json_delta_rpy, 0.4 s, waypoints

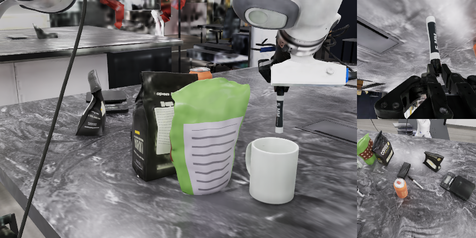R 645 -386 147, 53 47 -71, -66 75 1, 17. Camera -184 -829 354, 70 65 -30, 68 -73 0

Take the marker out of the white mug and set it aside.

{"arm": {"position": {"x": 13.0, "y": -5.0, "z": -18.3}, "rotation": {"roll": 1.3, "pitch": -1.9, "yaw": 0.0}, "grip": 0.00}}
